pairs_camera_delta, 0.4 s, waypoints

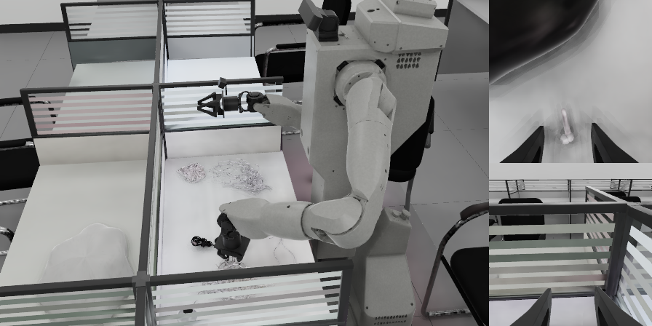R -168 -220 2064, -100 6 -2, -5 -56 83, 36. L -35 321 1790, 4 74 67, 95 18 -26, 39. Camera 1290, 0 -83 -56

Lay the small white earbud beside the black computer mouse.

R: position x=+0 y=+0 z=+0 rotation rx=+0.0 ry=+0.0 rz=-0.1 grip=-1 | L: position x=+2 y=-58 z=-38 grip=+1
